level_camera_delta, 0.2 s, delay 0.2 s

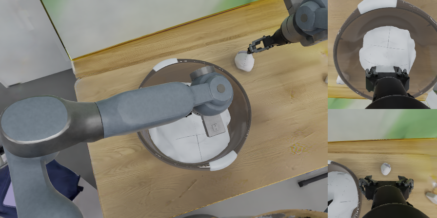R 322 759 570, -11 93 35, 95 0 31, 103. L 91 826 380, -4 95 31, -95 6 -31, 72. Camera 948, 0 91 42, 100 0 0

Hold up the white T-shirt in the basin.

R500500500500500500500 L500511503500500500499
